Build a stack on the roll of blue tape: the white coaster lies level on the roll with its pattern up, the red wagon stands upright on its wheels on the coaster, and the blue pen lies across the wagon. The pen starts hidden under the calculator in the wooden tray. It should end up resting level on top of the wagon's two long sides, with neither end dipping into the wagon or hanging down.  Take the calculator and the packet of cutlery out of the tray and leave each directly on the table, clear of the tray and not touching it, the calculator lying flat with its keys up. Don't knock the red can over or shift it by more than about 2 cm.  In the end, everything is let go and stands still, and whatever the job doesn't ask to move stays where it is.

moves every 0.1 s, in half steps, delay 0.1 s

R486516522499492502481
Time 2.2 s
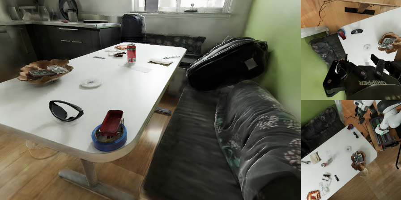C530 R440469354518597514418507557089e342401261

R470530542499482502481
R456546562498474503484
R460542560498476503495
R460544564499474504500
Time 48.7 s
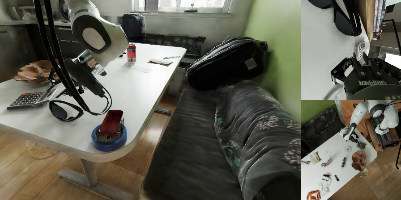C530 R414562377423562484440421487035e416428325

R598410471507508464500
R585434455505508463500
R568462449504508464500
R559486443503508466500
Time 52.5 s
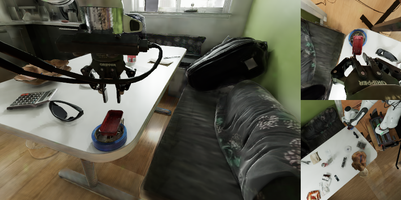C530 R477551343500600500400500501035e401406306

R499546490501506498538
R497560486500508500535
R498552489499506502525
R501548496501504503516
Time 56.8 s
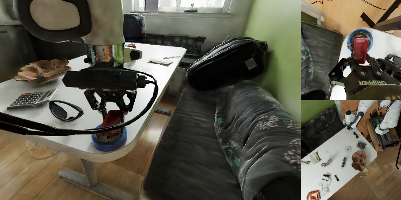C530 R478567341500600500400500504051e410413310

hold
hold
R497456498
R497410498
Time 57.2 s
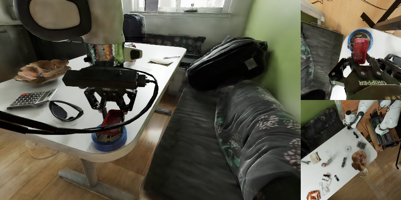C530 R477565341499600500400499504051e407411309

R492390531
R485388559498498499490
R476426583
R472470597
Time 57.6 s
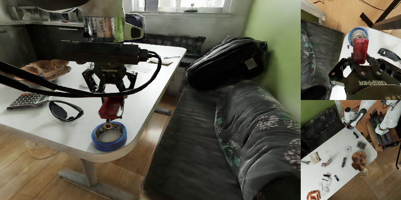C530 R476551347499600502400499502051e402407308

R477504600497500498490
R492518569
R501528568
R507534572495500497490
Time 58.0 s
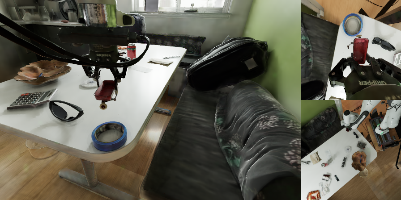C530 R470549359499600502400499501051e398406310

R509540585495500497490
R509538573
R513552557
R518564538
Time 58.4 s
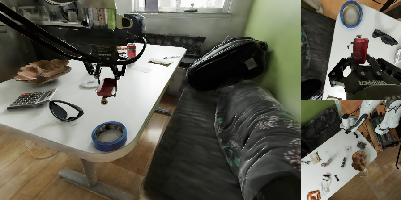C530 R468552369499600502400499500051e400408314

R523570527495502497490
R525568524496502495490
R526564527497502493490
R526556527499502494490
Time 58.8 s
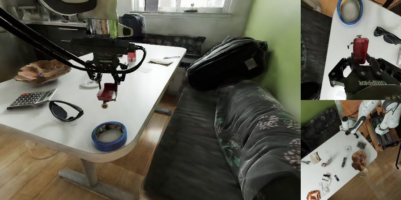C530 R468558370497600500400497500051e403411317

R524544525500502493490
R525540524500502493490
R524538521500502493490
R523540520500502493490
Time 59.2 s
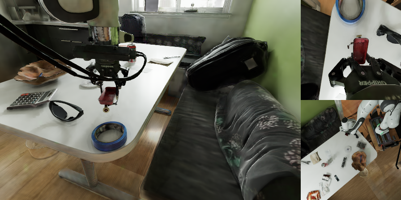C530 R468562370497600500400497500051e405414319

R521542519500502493490
R521540519500502493490
R521534519500502493490
R521528519500502493490
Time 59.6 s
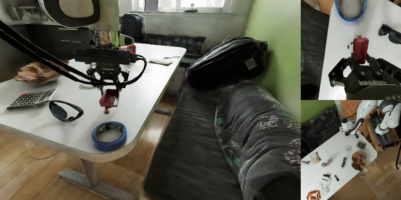C530 R468564371497600500400497500051e406415320

R521524519500502493490
R521522519500502493490
R516522515
R511518509
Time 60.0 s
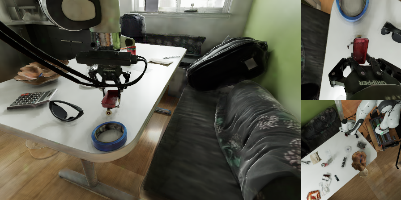C530 R470566372499600501400499500051e407416321

R507512504
R506502499
R503498495
R501496496
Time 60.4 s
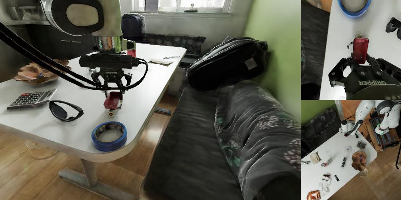C530 R471567373500600501400500501051e409418322

R498496496
R497496498
R497496498
R497496498
R498496496
R498496496
R498496496
R497496498
R497496498
R497496498499500502522
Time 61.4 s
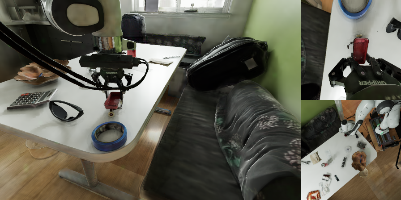C530 R471567373500600501400500501051e409418322

R497496498499500502522
R497496498499500502522
R497494498499500502514
R491448503499496502505
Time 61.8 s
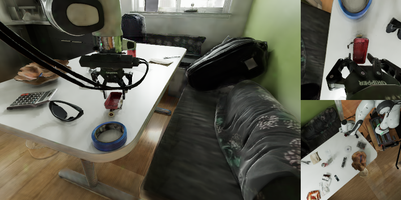C530 R471567373500600501400500501073e408417322

R486402507499494502500
R468396529499488502500
R452406547500484500500
R436432561500480500500
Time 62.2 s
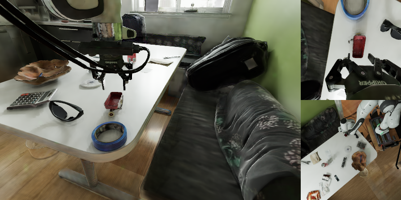C530 R470555377501600501400501497072e403413320

R442466548499484502500
R442488551499484502500
R445500555499484502500
R442504562497482501500
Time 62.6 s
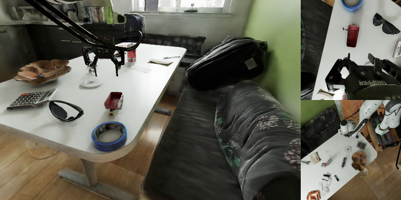C530 R461550386501600501401501487072e398410319

R450506553497486501500
R450504561499486502500
R453504567499486502500
R451504578499484502500
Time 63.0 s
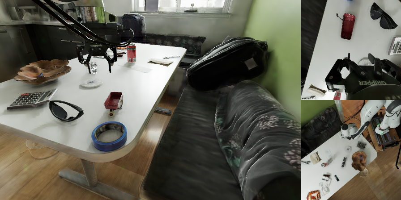C530 R452549394501600501402501479072e395410322

R460506567499486502500
R459510573498486503500
R458514578498486503500
R454516584498484503500
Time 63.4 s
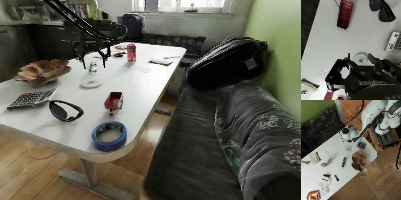C530 R444548403501600501404501471072e393410324

R462518576499488502500
R460520579499486502500
R459520581499486502500
R454520587499484502500
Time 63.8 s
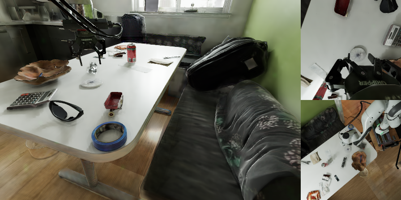C530 R437548412501600501407501463072e392412328

R461520577498486503500
R461532577498486503500
R460544579498486503500
R459552581499484502500
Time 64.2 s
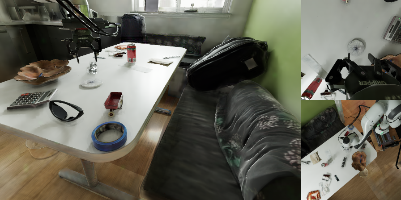C530 R429549423501600501411501454072e392416333

R464550572499488502500
R478560555499490502500
R491564539499492502500
R500566529499492502500
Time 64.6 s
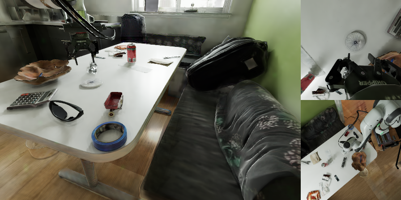C530 R424554428501600500414501449072e392419337

R504564527501494503500
R506558528503494502500
R505550529503494502500
R503544528503494502500
